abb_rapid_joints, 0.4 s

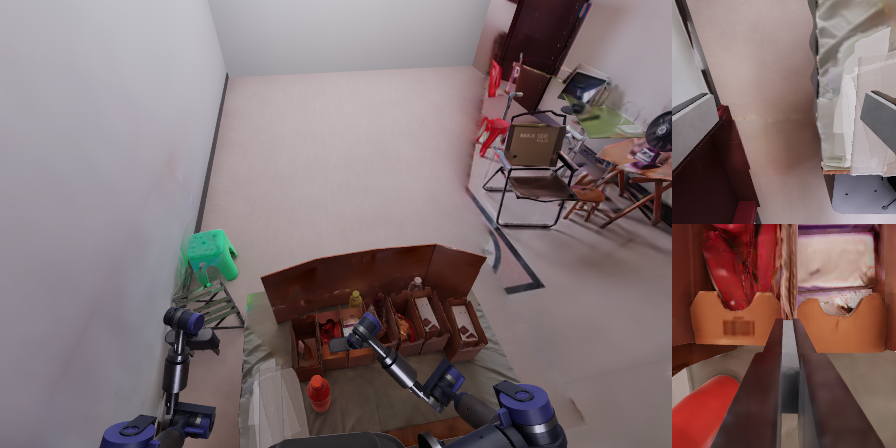R joints 129 -93 -117 -92 5 110 40, 426 -75 226, 34 4 -94, 8 -100 -2, 0. L joints 59 81 -91 -108 -13 139 -19, 417 477 284, 1 1 -100, -3 -100 -1, 90. Camera -60 -16 1464, 69 -4 -73, -8 -100 -2
T_ROB_R: MoveAbsJ [128.5,-92.6,-117.5,-92.4,5.5,110.4,40.1], vmax, fine, tool0;
T_ROB_R: g_MoveTo 0.0;
T_ROB_L: MoveAbsJ [58.7,80.9,-90.9,-108.5,-13.1,138.9,-18.8], vmax, fine, tool0;
T_ROB_L: g_MoveTo 89.6;

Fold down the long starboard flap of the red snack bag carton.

T_ROB_R: MoveAbsJ [127.4,-92.1,-117.3,-93.6,5.7,109.6,40.3], vmax, fine, tool0;
